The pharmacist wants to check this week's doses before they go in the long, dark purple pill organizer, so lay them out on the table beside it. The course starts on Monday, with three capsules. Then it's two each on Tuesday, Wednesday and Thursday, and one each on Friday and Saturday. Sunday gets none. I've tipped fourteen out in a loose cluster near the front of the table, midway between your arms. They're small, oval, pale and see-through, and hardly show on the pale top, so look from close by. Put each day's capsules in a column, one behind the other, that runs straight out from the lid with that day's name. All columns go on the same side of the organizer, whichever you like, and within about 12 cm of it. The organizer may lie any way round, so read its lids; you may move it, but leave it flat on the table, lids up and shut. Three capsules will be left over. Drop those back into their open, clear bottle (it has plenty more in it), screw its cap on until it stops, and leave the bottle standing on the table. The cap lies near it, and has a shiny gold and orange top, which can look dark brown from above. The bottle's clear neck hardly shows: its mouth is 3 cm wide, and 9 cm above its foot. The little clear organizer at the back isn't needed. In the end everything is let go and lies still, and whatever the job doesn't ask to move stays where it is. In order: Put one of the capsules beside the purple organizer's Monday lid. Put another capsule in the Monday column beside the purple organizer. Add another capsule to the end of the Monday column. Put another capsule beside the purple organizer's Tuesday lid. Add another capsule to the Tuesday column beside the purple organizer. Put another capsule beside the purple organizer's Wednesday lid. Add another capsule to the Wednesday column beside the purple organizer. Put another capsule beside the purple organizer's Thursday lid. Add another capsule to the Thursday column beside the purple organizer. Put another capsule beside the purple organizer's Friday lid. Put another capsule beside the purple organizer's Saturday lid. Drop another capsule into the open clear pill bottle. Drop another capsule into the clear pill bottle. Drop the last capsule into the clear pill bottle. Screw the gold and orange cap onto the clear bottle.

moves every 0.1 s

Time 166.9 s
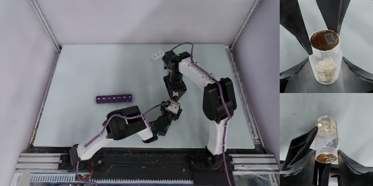C560 R542722370502600501599498514039 L543729369546498589589502454051

R501503498498556502500
R500502497498558502500
R499502497499558502500
R498502496499558502500
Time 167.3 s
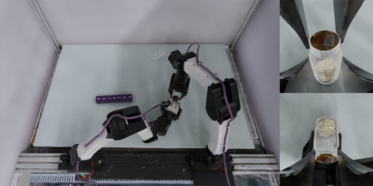C560 R543722370502600500593498464039 L543729369546498589589502454051

R497502496499559502500
R497502497499559502500
R496503497499559502500
R495503497499559503500
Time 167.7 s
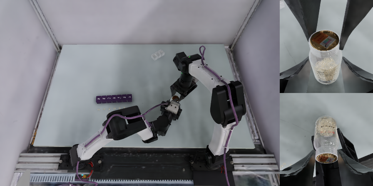C560 R544722369503600500568498427039 L543729369546498589589501454051

R495503498499560503500
R494503498499560503500
R494503499499546503500
R494503501499533503500
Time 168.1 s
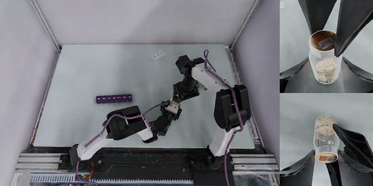C560 R544722367503600499525498403040 L543729369546498589589501454051

R494503503499522503505
R494503503500515503500
R493503504500511503500
R493503504501509503500
